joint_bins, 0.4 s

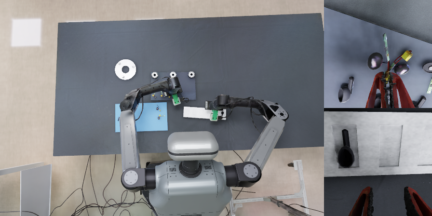R joints 18 136 -56 -24 -81 -93, 355 -196 52, 1 9 -100, 10 99 9, 28. L joints -23 172 -97 19 85 88, 456 38 42, 0 1 -100, -27 96 1, 4. Camera 170 116 1482, 13 -1 -99, -4 -100 0

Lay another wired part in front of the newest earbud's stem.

126 123 134 126 124 131 85 128 132 122 128 127 132 0
